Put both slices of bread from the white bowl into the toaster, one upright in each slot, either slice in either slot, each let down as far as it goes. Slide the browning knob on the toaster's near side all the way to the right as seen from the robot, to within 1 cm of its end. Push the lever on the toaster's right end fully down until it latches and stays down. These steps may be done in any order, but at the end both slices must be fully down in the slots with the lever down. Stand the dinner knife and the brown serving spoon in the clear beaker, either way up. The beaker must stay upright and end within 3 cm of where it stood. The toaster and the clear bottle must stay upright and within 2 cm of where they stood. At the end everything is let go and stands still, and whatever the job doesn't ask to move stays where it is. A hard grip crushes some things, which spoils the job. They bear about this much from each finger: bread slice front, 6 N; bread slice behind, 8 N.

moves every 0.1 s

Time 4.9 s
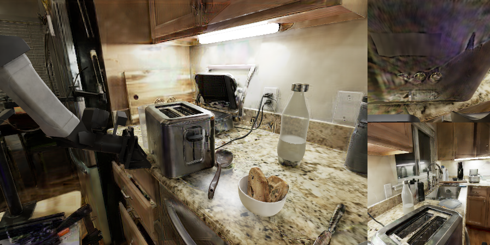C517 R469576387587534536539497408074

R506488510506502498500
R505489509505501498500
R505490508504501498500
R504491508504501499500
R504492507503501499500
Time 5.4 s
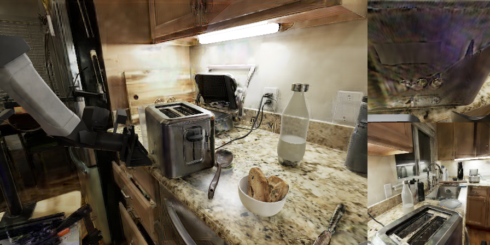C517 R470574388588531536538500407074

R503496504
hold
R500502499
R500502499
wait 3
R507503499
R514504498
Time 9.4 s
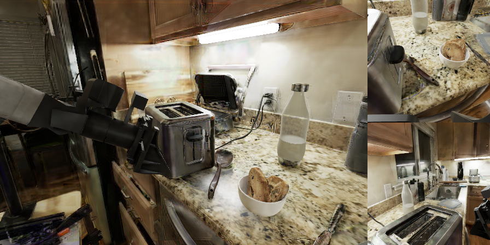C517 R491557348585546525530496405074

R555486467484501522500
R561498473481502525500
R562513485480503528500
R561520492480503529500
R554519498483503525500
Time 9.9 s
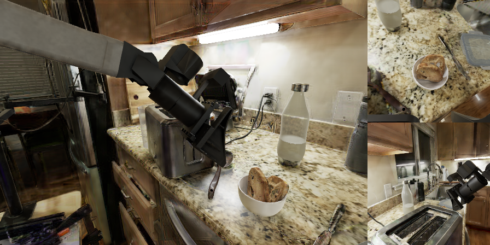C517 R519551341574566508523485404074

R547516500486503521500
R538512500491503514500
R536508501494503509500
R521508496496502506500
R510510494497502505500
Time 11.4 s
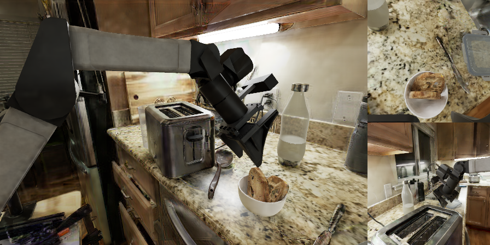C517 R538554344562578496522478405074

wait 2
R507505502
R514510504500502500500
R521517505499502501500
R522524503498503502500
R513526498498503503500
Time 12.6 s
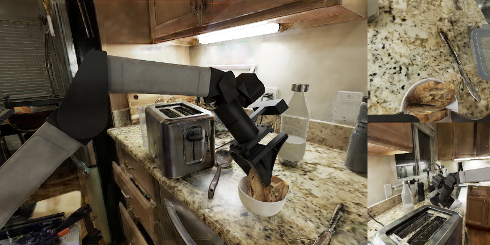C517 R544568344559580492521475405074

R504496500503501496500
R504493500502501497500
R501494498
R500494498
R500494498
R500493498
R500494498
R500494498
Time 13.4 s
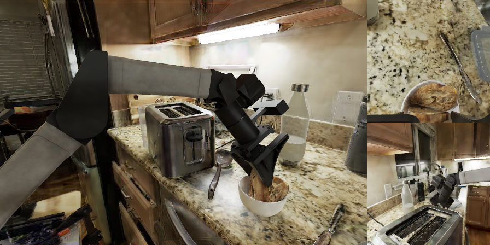C517 R546568344560579493521476405074

R500494498
R500494499
R500494501
R500495503
R500496503
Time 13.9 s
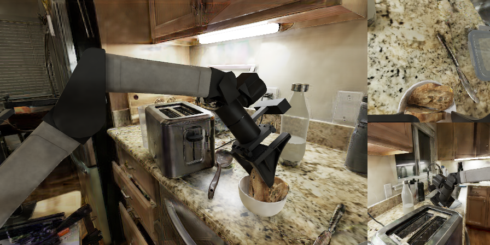C517 R546567343561579492520476405074

R500498503
R499500503
R499500503
R500500502
hold
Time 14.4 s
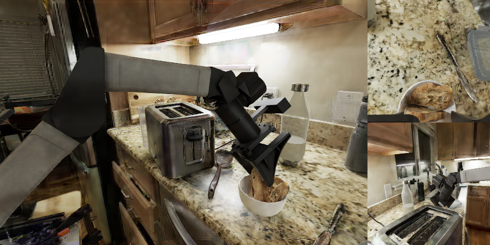C517 R546567343561579493519476405074

hold
R500500503501500499490
R500500504501500499490
R500503503
R500506502
R500509502
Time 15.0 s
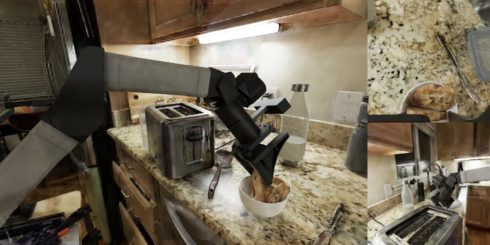C517 R546567343562579493519477405065

R500510502
R500507502
R500504502
R500502502500499500488
R500502502500499500488
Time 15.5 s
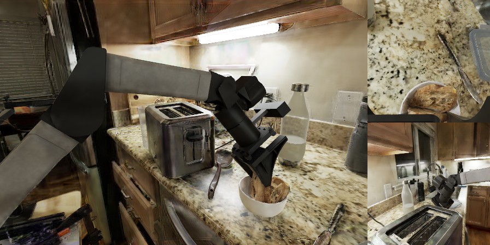C517 R546569343562579493519477405055

R499502502
R499502502
R499501502
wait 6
R499495500
R499491500
R499486500
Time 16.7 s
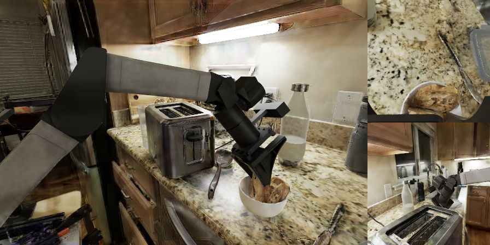C517 R546569344561579493519477405054

R499481500
R500483500
R500489499
R499497497
R498499497
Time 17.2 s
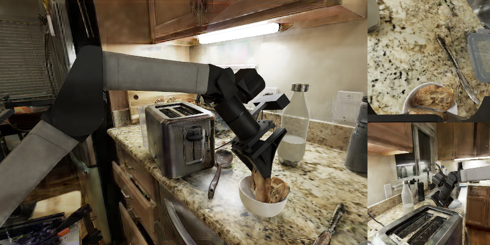C517 R546565344562578494519477405054

R499498498
R501498498
R501499499
R501502499
R500505498
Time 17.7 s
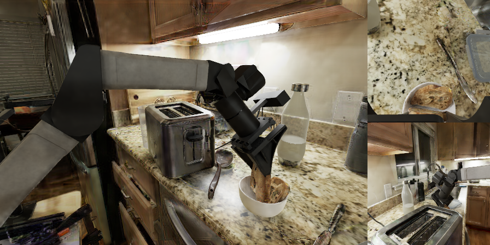C517 R546563344562578494519477404054

R500505498
R501505498
R500505499
R500504500
R500504500
R500505500
R500504499
R500504500
R500504500
R500504500
R500504500
R500504500
R500503500
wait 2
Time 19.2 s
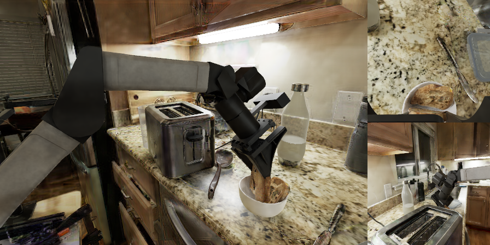C517 R546564344562579494519477405054

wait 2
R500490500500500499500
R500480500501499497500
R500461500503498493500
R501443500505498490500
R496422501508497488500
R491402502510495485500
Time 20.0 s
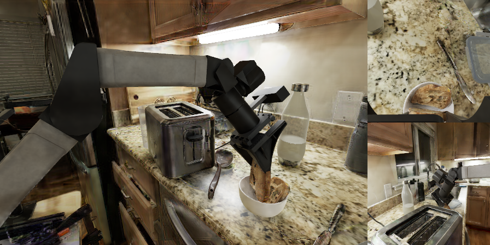C517 R545558345563577497521478405054

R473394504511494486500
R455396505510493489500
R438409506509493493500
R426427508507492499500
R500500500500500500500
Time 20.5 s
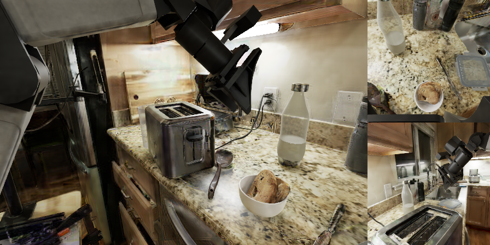C517 R531523347574567511527486405053

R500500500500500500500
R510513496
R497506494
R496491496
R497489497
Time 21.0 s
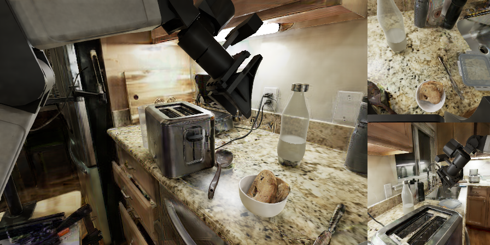C517 R533528347572569509527485405053

R497489497
R501497497500501499500
R506505496499502500500
R516520495498503503507
R525535493497504505507
R535549492496505506510
R538556491495505507505
R539553493496505503509
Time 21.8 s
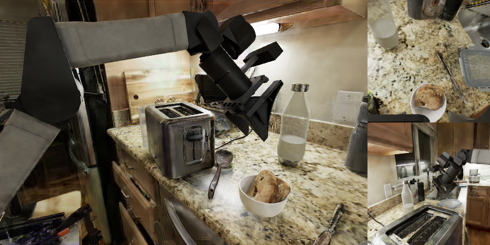C517 R543542346567574504524484404067

R539546494498505499505
R528539493498504500506
R523535493498503500500
R514530493498502501500
R508525494498502502500
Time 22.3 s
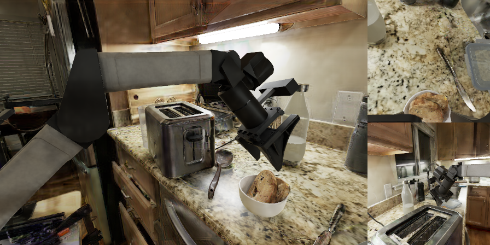C517 R550558344564577500522482404073

R505520494498502502500
R504519495
R502520494498502502500
R501520494498502502500
R502514494
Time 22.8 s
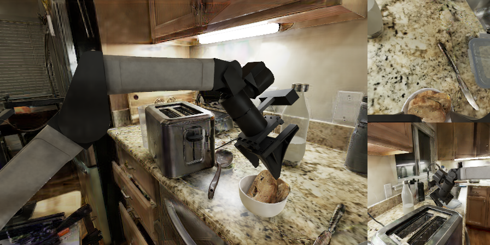C517 R549563344561579499523481404073

R504508495
R505504496
R505504495
R504505495
R504505495
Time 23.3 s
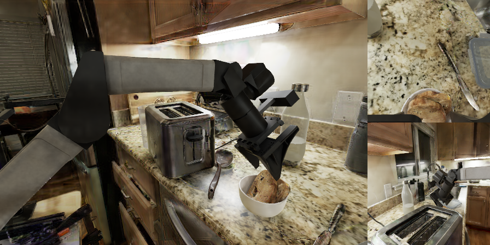C517 R549563343562578499522481404073

R503505495
R502505496
R501504498
R500503500
R500502501
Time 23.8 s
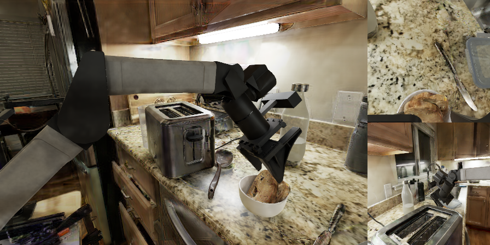C517 R550563342562578497521480404073

R500502502
R499503501
R499502501
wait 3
R502503504500499501500
R504506506500498502500
R505508506
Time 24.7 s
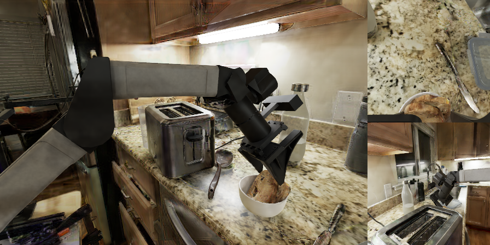C517 R552566343562578497521480404073

R502508503
R497505501500499502495
R496502502501499501495
R495503502
R494504502
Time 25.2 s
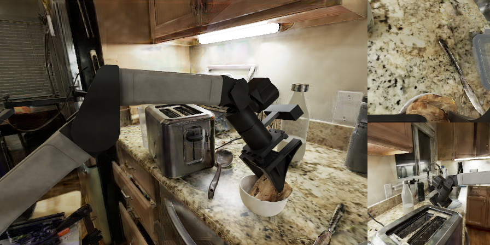C517 R552570343561579496521480404068

R494499502
R493497502
R494493503
R494492503
R495491502
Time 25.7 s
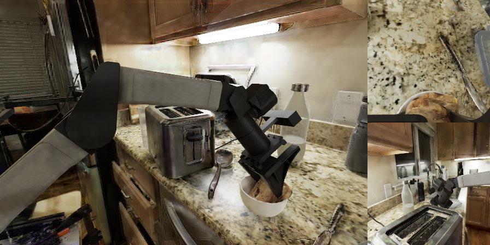C517 R551574342561579496521479404068

R495490502
R495490502501498500492
R495490503501498500492
R495489502501498500495
R496489502
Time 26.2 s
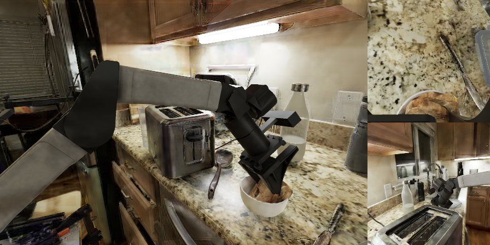C517 R551574342561579496521479404060

R496489501
R497490501
R498491500
R499493500
R500495499
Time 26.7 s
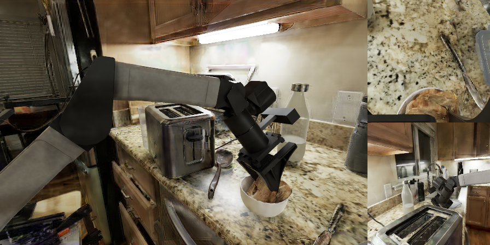C517 R550572343560580498522481404060

R501497500
R502498500
R502499500
R502499500
R502499500
R502499500
R502499500
R502499500
R502499500
R502499500
R502499500
R502499500
R502499500
R502499501
R502499501
R502499501
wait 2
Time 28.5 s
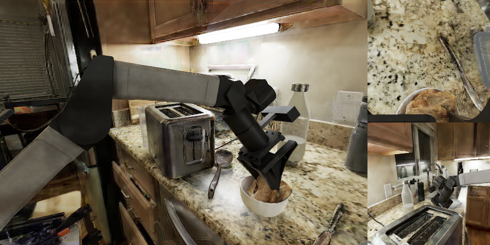C517 R550571342561579497522480405060

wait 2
R500502501
R500502501
R500502501501500501504
R500502500
R499503500500500501496
R497506500500500502493
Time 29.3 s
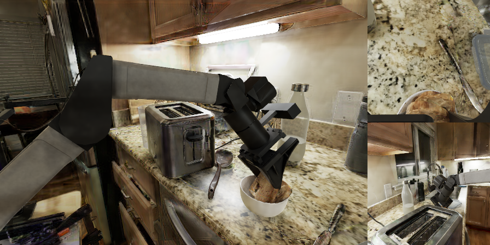C517 R551570343562578498522480404060

R497507500500500502495
R497507500
R497507500
R497506500
R497506499
R497506499
R498506499
R499504500
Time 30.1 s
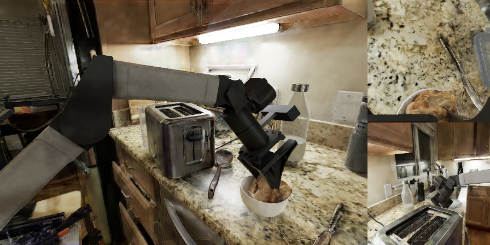C517 R550571343561579498522480404059

hold
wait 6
R500501500500501500504
hold
R500500499500501500496
R500499499500500500494
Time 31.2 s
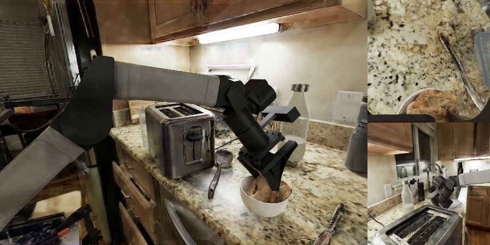C517 R550571343561579498522481404059

hold
hold
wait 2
R500499499500500500504
hold
R500499500500500500496
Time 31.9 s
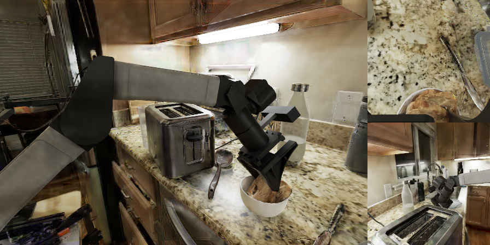C517 R550571343561580498522481404061

R500499500500500500494
hold
hold
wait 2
R501496501
R501494500
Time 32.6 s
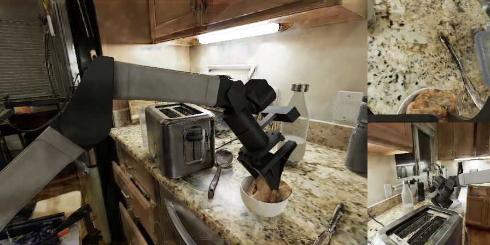C517 R550571343560580498522481404058

R502490501
R502487500
R502485500
R501484500
R500487499
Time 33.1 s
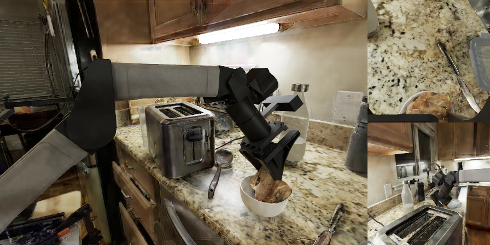C517 R551565343562579498522481404058

R499491499
R497498498
R497503499
R497504499
R499503500
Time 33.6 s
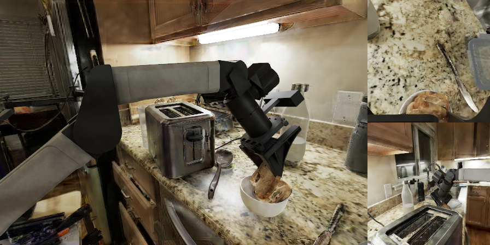C517 R551563343561580498522481404058

hold
hold
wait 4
R501495500500500498500
R501489500501500497500
R501481500502499495500
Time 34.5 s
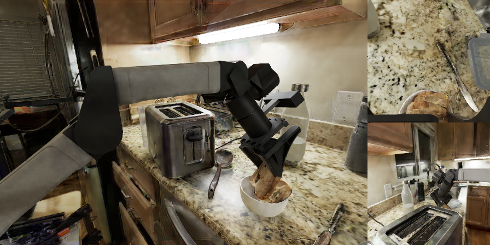C517 R551563343560580498522481404058

R501473500503499493500
R502459501505498490500
R505441503507497485500
R506424505509497481500
R505416504509496479500
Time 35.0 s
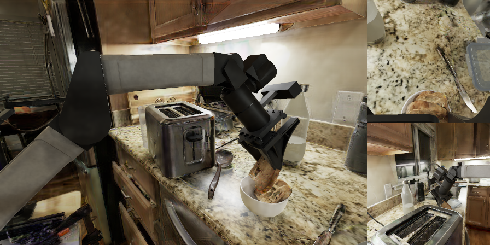C517 R550559344563577501523483404058

R494417506509496480500
R483423507508495482500
R469433510507495486500
R461438514507494488500
R454442519507493489500
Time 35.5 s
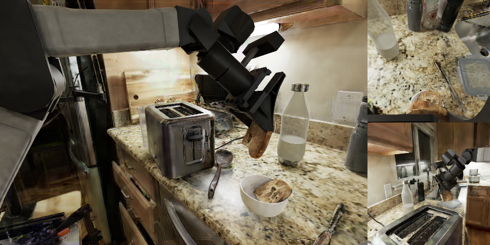C517 R544536344575566509524487404058

R451445520508493490500
R451446518508494490500
R452447517508496490500
R453450520509497489500
R453454523509497489500
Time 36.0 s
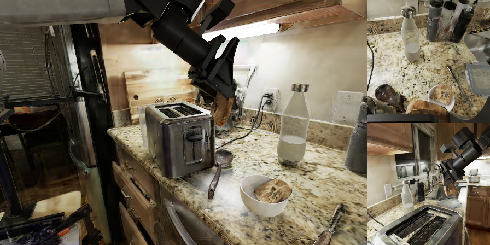C517 R523518354579558522533491406058

R455461528509498489500
R458464531509499488500
R462471537509500488500
R465476540510501489500
R470481543510502489500
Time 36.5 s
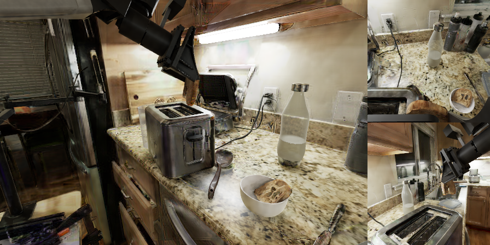C517 R507510372582548533540494409058

R473485544510502489500
R476489542510503490500
R478495542510503491500
R483504538508503493500
R486514536506503495500
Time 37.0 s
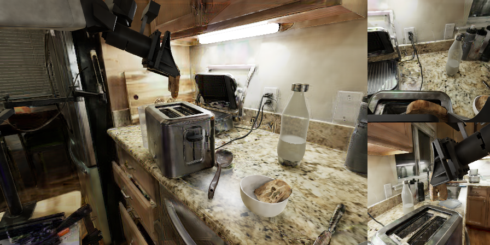C517 R496508390584537539543498410058

R489519529504503497500
R491518523503502498500
R493513515503502498500
R495508510503502498500
R497504505503502498500
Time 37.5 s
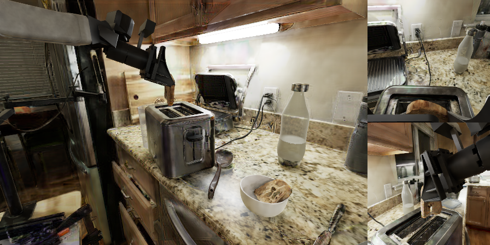C517 R491515400584536540544498410058

R499502502503502498500
R500502500502502499500
R500502499502502499500
R500501499502502499500
R500501499502502499500
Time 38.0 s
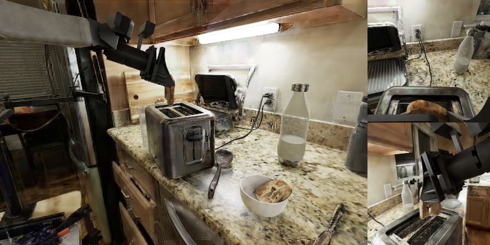C517 R491516401585535540543499410058

hold
R499498499
R498496500
R499496499
R499496499
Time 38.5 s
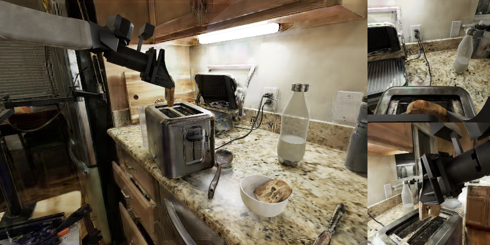C517 R491516401585534540542499409058

R499497498
R499496498
R499496498
R499496498
R499496498
R499496498
R499497498
hold
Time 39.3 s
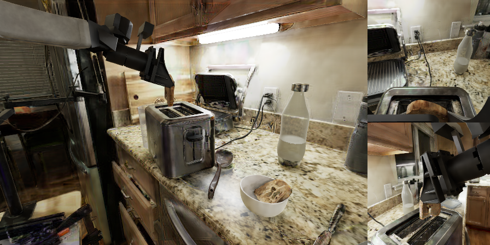C517 R491515400585534540542500409058

hold
hold
R500503500
R500502500
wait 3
R501506501
R501510502499499500500
R502518504499497501500
R503522506500496500500
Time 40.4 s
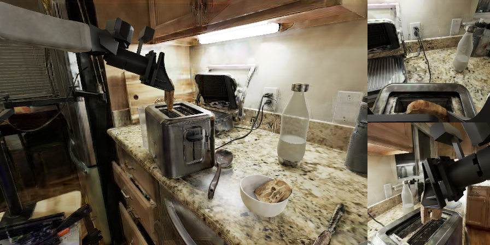C517 R490519400585535539542498409058

R504523508501495501500
R504523510501494502500
R504517509500495505500
R505517508498497508500
R505520506496498511500
